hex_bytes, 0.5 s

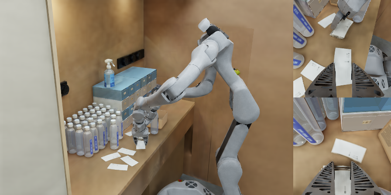R -61 970 1906, -41 88 23, 50 0 87, 49. L -36 935 1697, 3 88 47, 100 0 -6, 52. Camera 991, 0 34 94, 100 0 0

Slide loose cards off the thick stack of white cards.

64F7AB71A91A7F95CF96B8008008008008008009AF
